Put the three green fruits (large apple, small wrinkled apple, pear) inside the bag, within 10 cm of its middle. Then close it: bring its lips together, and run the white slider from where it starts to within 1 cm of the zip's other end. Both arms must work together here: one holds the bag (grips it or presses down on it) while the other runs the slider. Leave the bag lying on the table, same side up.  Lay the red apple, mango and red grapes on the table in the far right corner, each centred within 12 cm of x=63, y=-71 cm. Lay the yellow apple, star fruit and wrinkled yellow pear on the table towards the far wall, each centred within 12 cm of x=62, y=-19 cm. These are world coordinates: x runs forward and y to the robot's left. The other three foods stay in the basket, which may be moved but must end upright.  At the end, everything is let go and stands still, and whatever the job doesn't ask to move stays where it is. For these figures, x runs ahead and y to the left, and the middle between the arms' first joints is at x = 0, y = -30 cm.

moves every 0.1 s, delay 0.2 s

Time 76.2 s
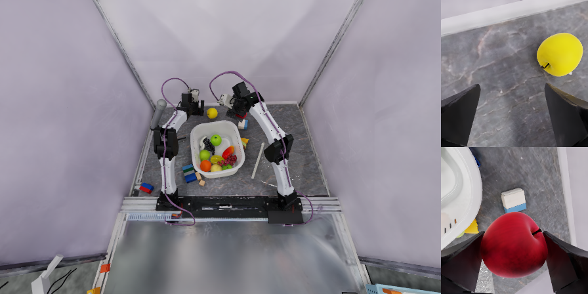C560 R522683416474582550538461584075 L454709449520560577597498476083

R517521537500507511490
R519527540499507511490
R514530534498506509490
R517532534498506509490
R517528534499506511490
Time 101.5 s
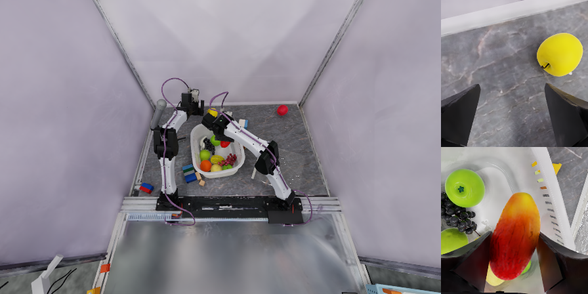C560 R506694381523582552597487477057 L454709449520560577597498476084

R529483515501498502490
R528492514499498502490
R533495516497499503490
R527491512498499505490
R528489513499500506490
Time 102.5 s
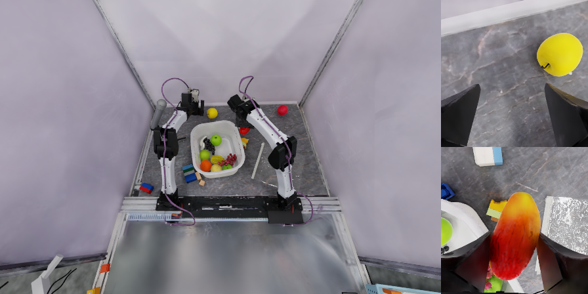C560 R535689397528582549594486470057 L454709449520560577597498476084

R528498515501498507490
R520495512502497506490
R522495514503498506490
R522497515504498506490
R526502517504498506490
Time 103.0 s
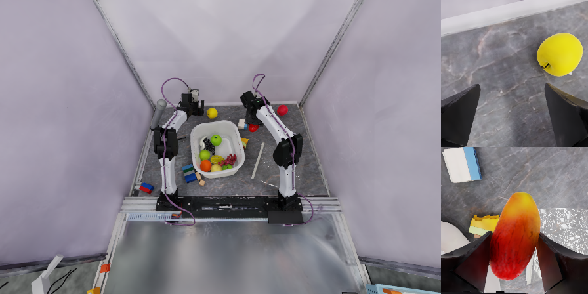C560 R549693403530584545593485466057 L454709449520560577597498476084

R520499514504498506490
R522498517505498506490
R521498519506497506490
R524504520506497506490
R517503516505497505490
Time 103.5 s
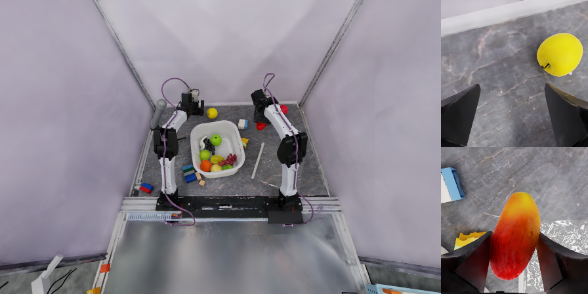C560 R561697409532584544592485463057 L454709449520560577597498476084

R520503519506498505490
R520503522507497505490
R524509525507498505490
R518509520505497505490
R521512523505498505490
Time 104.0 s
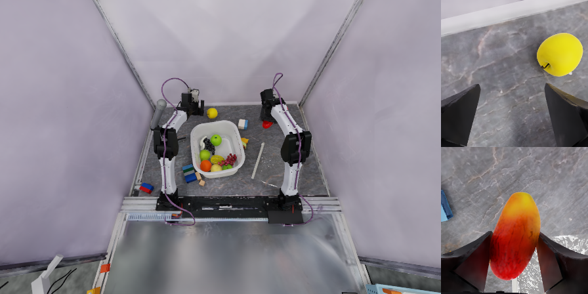C560 R572701414532583546591487460057 L454709449520560577597498476084

R521516525505497505490
R525520528505497505490
R518517523504497504490
R521515524505497504490
R520513526506497504490
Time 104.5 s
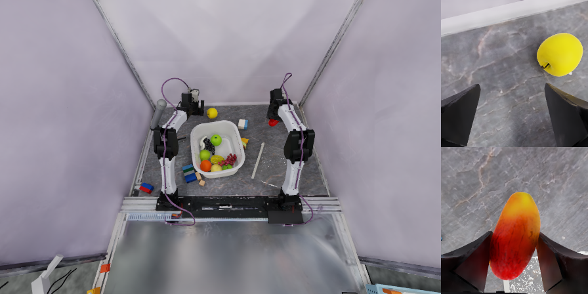C560 R585705421533581548589490457057 L454709449520560577597498476084

R524512531508497505490
R518509528507497504490
R522506530508497504490
R523503531510497504490
R527503535511497504490
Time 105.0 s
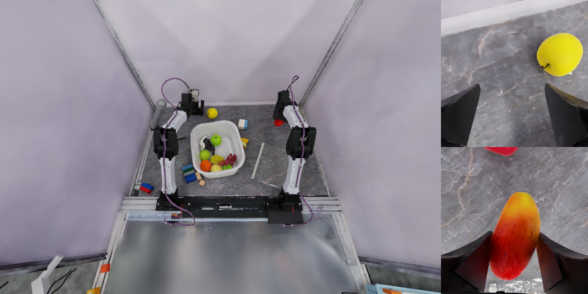C560 R597713427534581547588490454057 L454709449520560577597498476084

R520502530510497504490
R523506528510497503490
R522509527510496503490
R526512529511496503490
R519509526510496503490
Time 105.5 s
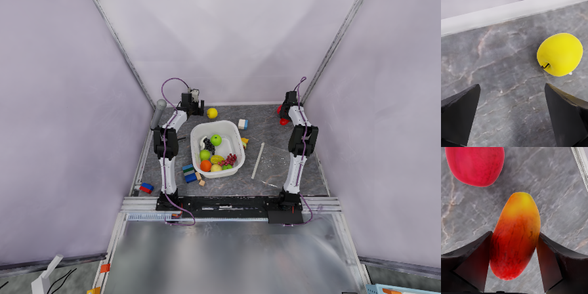C560 R609718433535579550587493451057 L454709449520560577597498476084

R517514523509496502490
R513517522509496502490
R505516521510495502490
R499520518508495502490
R495514513506495503516
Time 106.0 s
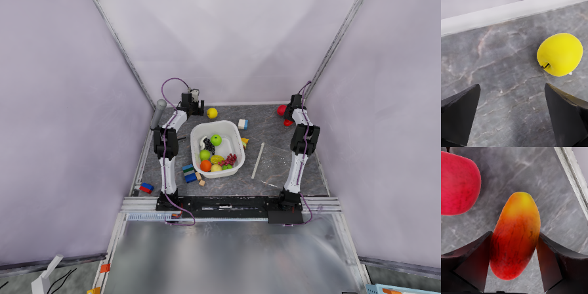C560 R618726437536577553586495449057 L454709449520560577597498476084

R495506511506495503516
R495500510505495503516
R495500508505495503500
R494500507504495503500
R494500507504495503500
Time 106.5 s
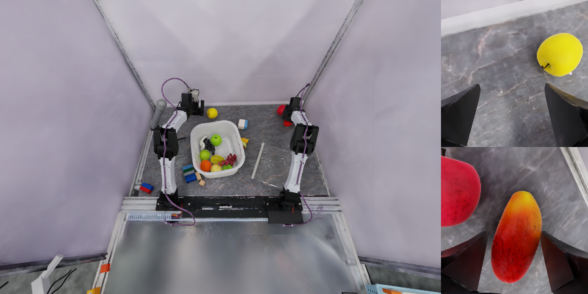C560 R619731439536575555586496449071 L454709449520560577597498476084

R495499506503496502500
R497498504502497502500
R498498503
R497488496
R496478491
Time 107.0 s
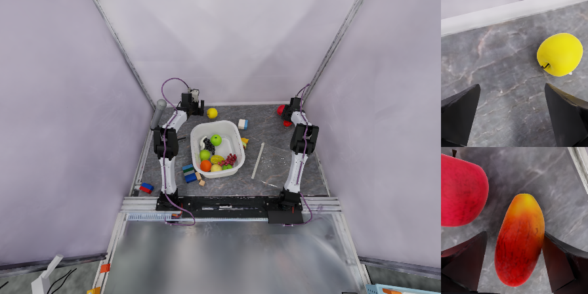C560 R617731441532574559588499453072 L454709449520560577597498476084

R493464485
R491447482
R489425480503501499500
R492432486504501498500
R491432483502502499500
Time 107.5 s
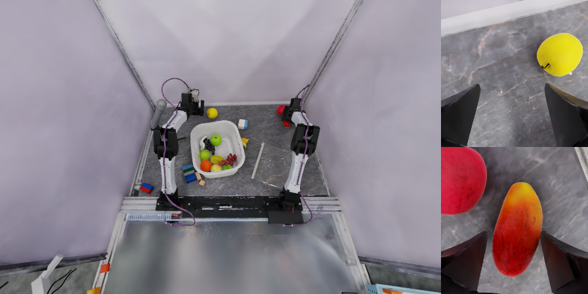C560 R616729437530576557589499454072 L454709449520560577597498476084

R492457485
R492475486497502500500
R493481490
R494480493
R494478495
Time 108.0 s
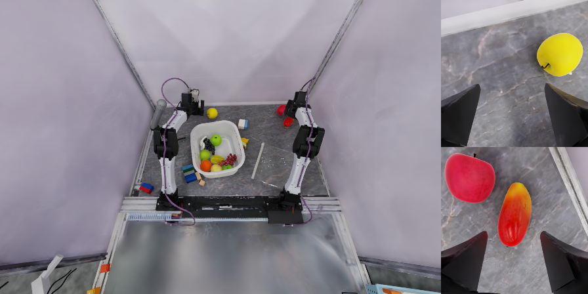C560 R616714434531575559589500454072 L454709449520560577597498476084

R494478496
R495479497
R498481499502501499500
R502487501
R504495501
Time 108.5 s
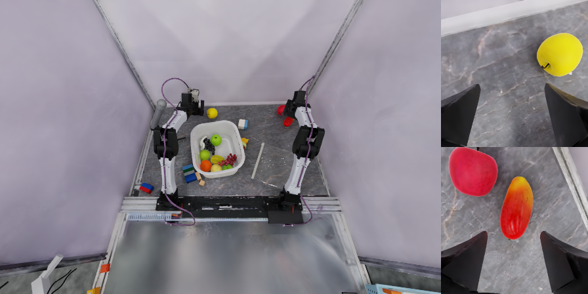C560 R613711433531575558589500454072 L454709449520560577597498476084

R503502500
R502506499
R502505499
R502505500
R502505500
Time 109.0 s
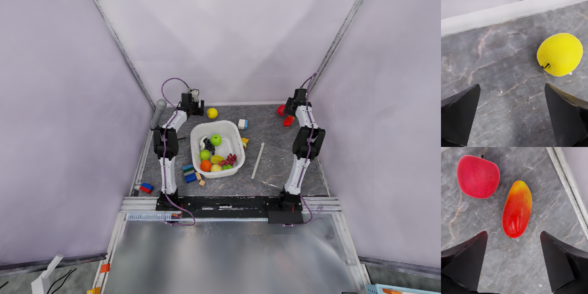C560 R613708433532574559588500453072 L454709449520560577597498476084

R501505500
R500505500
R500505500
R500504500
R500504500
R499504500
R499504500
R499504500
R500504500
R500504500
R487499494498493499500
R473495488497486498500
R471493487497485498500
R462478487499481498500
R456464489502478497500
R461465488503480498500
R459469483501478498500
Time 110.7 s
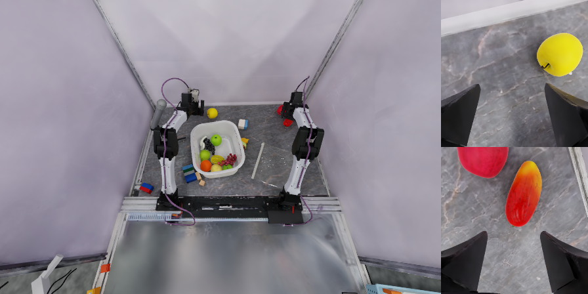C560 R607712429526578557593496463072 L454709449520560577597498476084

R458474481499477498500
R463481482498479498500
R459481479497478497500
R456480478497477497500
R461481478497480498500
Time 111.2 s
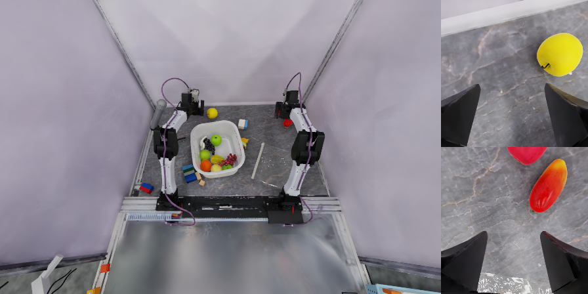C560 R594704424514577562599493486072 L454709449520560577597498476084

R459479477498478498500
R459479475498478498500
R463482476497480498500
R460481475497478498509
R458481474497477498509
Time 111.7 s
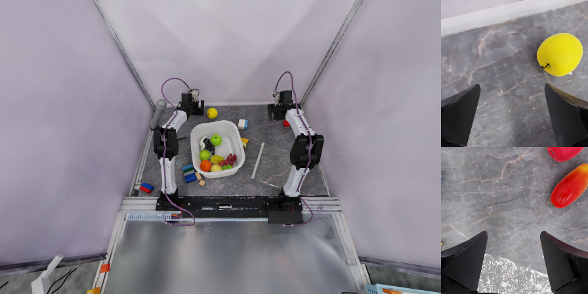C560 R581699418503579561599489508072 L454709449520560577597498476084

R462482475498479498507
R459480474498478498500
R458480473499478498500
R462483474498479498500
R460483474499479499500
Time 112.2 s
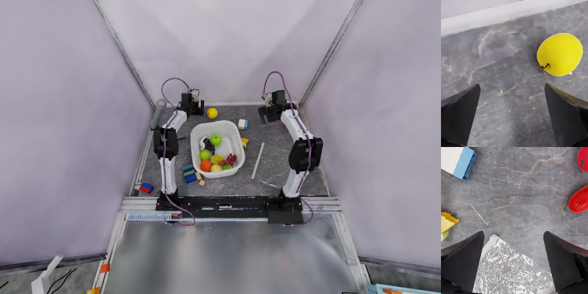C560 R567695412492581558594487531080 L454709449520560577597498476084

R458482473499478499500
R461482475500479500500
R458481474500478500500
R457480474501478500500
R460480476501479500500
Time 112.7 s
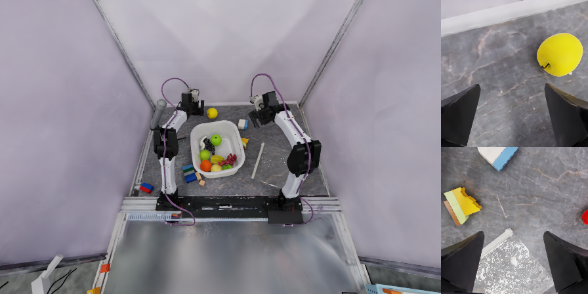C560 R553692405481582553584485552080 L454709449520560577597498476084

R457478476502479501500
R456476476503478502500
R457475477503479502500
R456476475503477502500
R455478473503476501500
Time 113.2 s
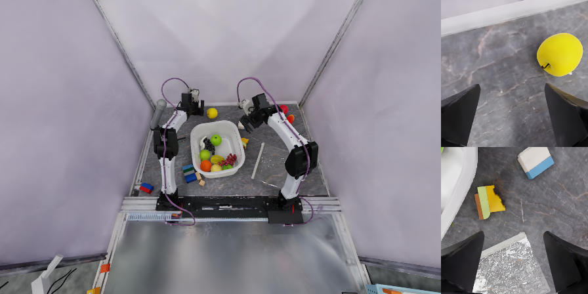C560 R538691398471583547569484570080 L454709449520560577597498476084

R464482476502479501500
R465487475500478499500
R465489474499476497500
R465494474498473495500
R465504473496471492500
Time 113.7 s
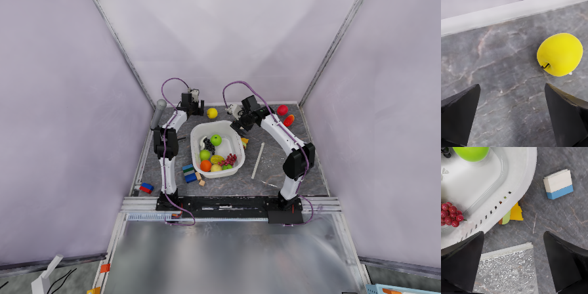C560 R524687391462583541550482584080 L454709449520560577597498476084

R471516474493471489500
R477522475492472488500
R482522476491472487500
R485520476491472488500
R487520476491472488500
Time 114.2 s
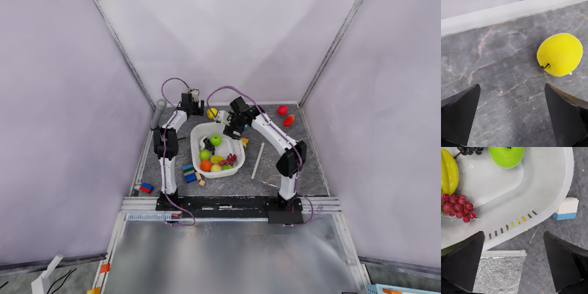C560 R513688385460588527521480596080 L454709449520560577597498476084

R490522475490472487500
R492525472488472487500
R494526471487472487500
R497528468486472487500
R499529466485472488500
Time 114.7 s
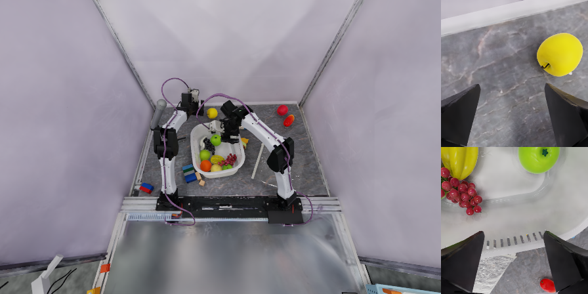C560 R508696381469594510489486598080 L454709449520560577597498476084

R501528463484475489500
R503526463484479490500
R505523465484483491500
R505518470486487493500
R507518471487491493500
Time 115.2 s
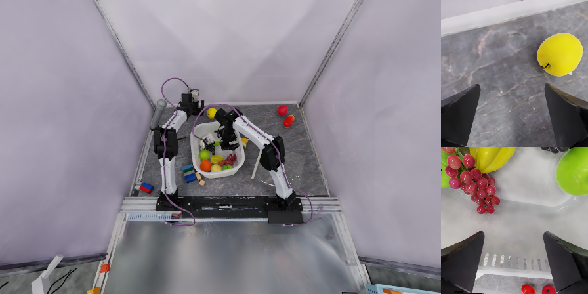C560 R507705374481598493462499593080 L454709449520560577597498476084

R508517472487493494500
R508516472488495494500
R507513474489496495500
R506511475489496496500
R505509477490497497500
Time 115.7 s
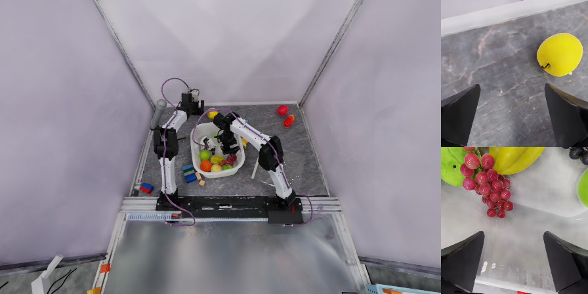C560 R508710369488598485455508589080 L454709449520560577597498476084

R504507478491497497500
R504507478491497497500
R502504480492497498500
R502502482493497499500
R501501484493498499500
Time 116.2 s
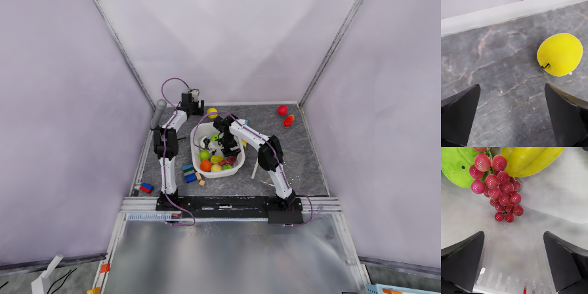C560 R510714366492598481454513588080 L454709449520560577597498476084

R501500485493498500500
R500499486494498500500
R500499486494498500500
R501499486494498500500
R502499488495499499500
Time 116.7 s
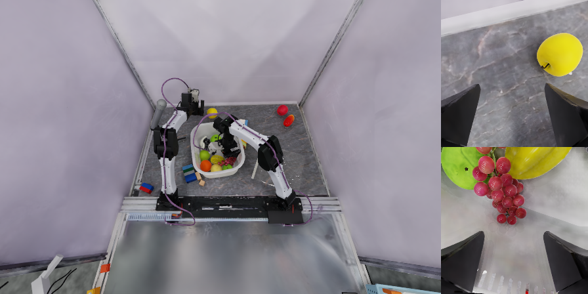C560 R510714365492598480454514587080 L454709449520560577597498476084

R503499491496499499500
R503499495
R503499498
hold
hold
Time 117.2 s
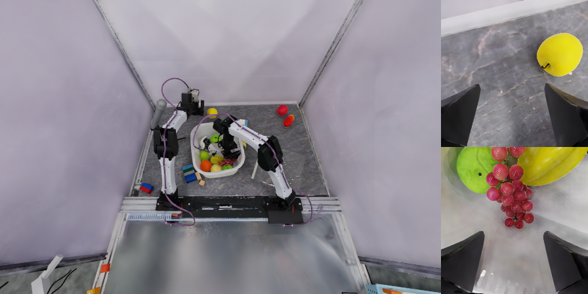C560 R510714362492596475452519586080 L454709449520560577597498476084

hold
R500499502
R500499502
hold
R500499502
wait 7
R498504500504501502500
R495508498508501504500
R496507499508501504500
R492500503508501504500
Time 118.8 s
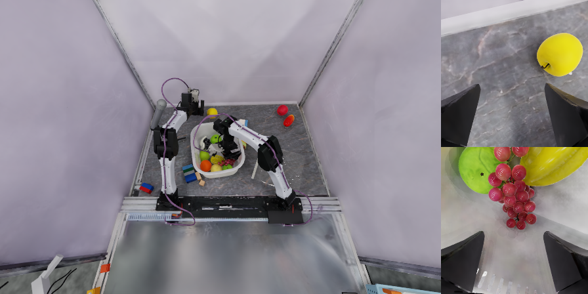C560 R511715361493596474452520586080 L454709449520560577597498476084

R489507505507501504500
R490518502505501502500
R492520500504501501500
R491519500504501501500
R490516502504501502500
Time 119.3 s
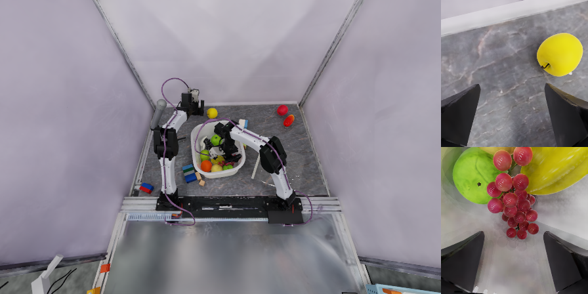C560 R511720359491597477451515586080 L454709449520560577597498476084

R492516502503502502500
R493514502503502501500
R493513502503502501500
R493512501503501501500
R494511500
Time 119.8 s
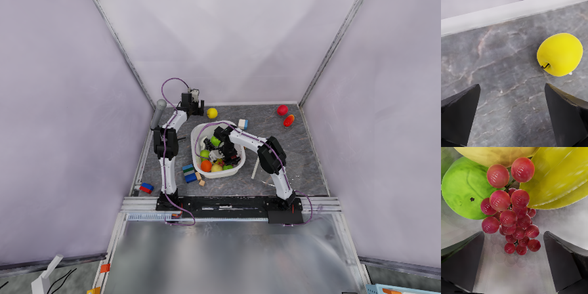C560 R510725359490597479451514586080 L454709449520560577597498476084

R494511500
R494511500
R494511500
R495509500
R496507501
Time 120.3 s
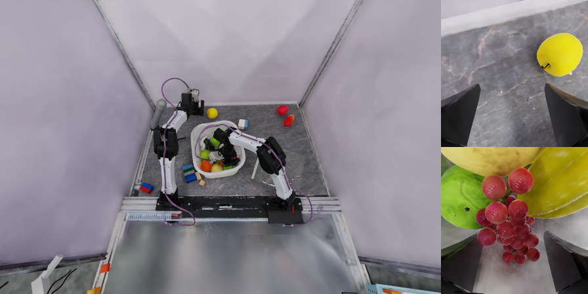C560 R509728358489597479451513586080 L454709449520560577597498476084

R496506501
R497506501
R498506500
R498505500
R498505500
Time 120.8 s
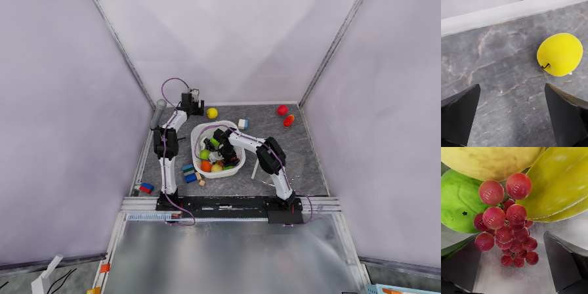C560 R508729358489597480451512586080 L454709449520560577597498476084

R498504500
R499504501
R500503500
R501503500
R501503500
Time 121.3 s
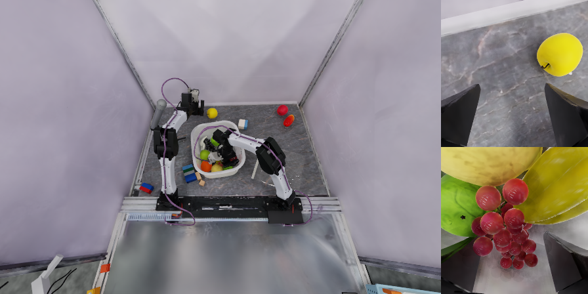C560 R508729358489598482452511587080 L454709449520560577597498476084

R501503499
R501503499
R501502499
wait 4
R500500500500500500460
R500500501500500500460
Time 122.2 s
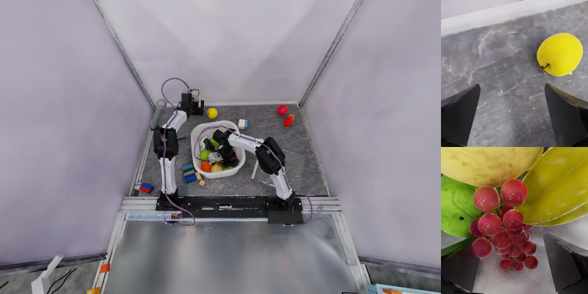C560 R508730358489598481452511587080 L454709449520560577597498476084

R500500500500500500460
R499500500500500500460
R499500500500500500460
R499500500500500500460
hold
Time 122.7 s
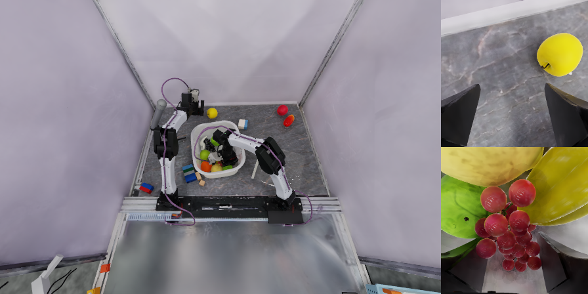C560 R508730358490598481452511587062 L454709449520560577597498476084

hold
R500484501
R500469500
R500455500
R501445500
R503446498501500500490
R505449497501499499490
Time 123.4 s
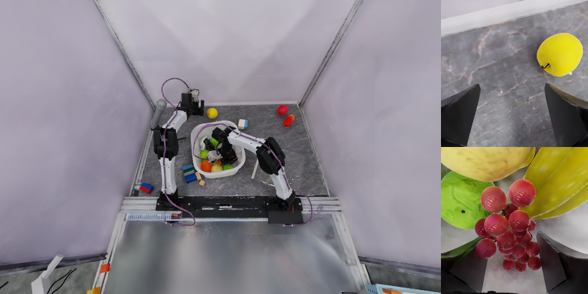C560 R506725360489598482452510587062 L454709449520560577597498476084

R504453498504498499490
R502453501507497500490
R498450505513496501490
R496446508517495502490
R498453507515496502490
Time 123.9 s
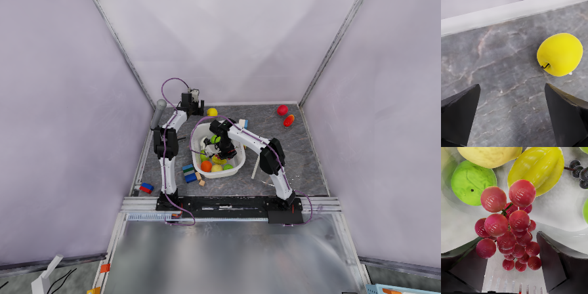C560 R504711362488598486451506587062 L454709449520560577597498476084

R502462504511497503490
R506471501507499502490
R508475500505499502490
R507476500504499502490
R506476499504499502490
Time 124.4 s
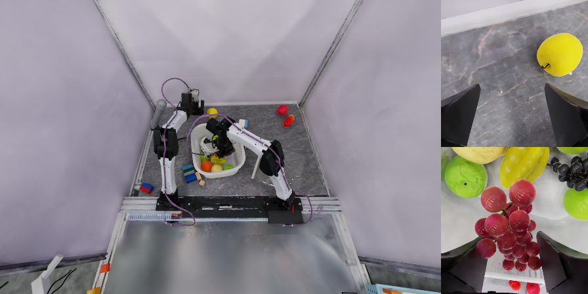C560 R502704364488599496448497585062 L454709449520560577597498476084

R505477499504499503490
R503482501503500503490
R501490501502500502490
R499499502
R499506501
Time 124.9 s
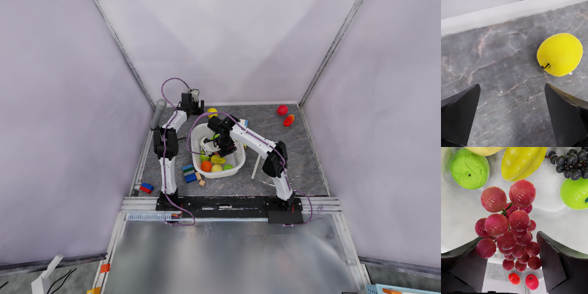C560 R503698363486599500447493585062 L454709449520560577597498476084

R499506502
R499506502
R499506502
R499507501
R499507500
R499506501
R499505501
R499504501
hold
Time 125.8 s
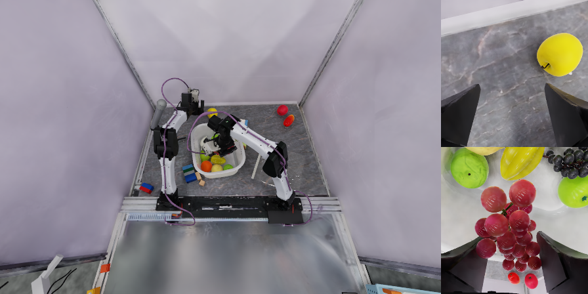C560 R503698363486599500447493585061 L454709449520560577597498476084

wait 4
R501484506504506505490 L504484484497497500500
R501469512506512508490 L507468469494493500500
R505457518509518512490 L510455452492489499500
R509447523510523514490 L515443440491488498500
R515453521508524513490 L517450439491488497500
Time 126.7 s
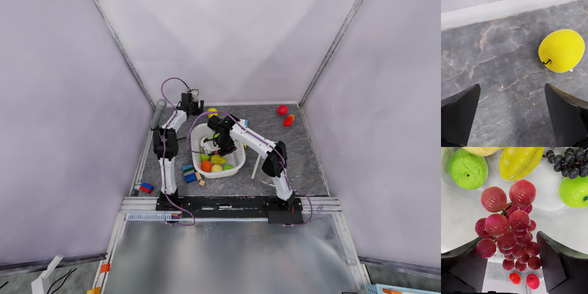C560 R503697365484599501450491586061 L453707446516563576598498480084

R516457518507522512490 L514467442489489496500
R517462515506520510490 L508486445486488497500
R512470509505515508490 L502505459486490499500
R513472510505515508490 L505508458486490499500
R517473512505516508490 L510504455486490498500
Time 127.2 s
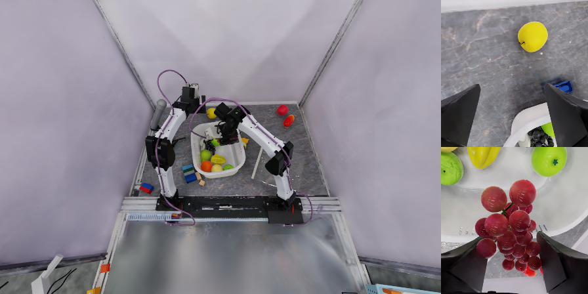C560 R507685374475596514474479594061 L460685429511566575599493491084

R520470516505518509490 L514497448486490496500
R516472514506515508490 L511493458490492497500
R518472516506515508490 L511495457490491496500
R520475516505516507490 L511501456488489497500
R523475521506518508490 L514507450484488497500
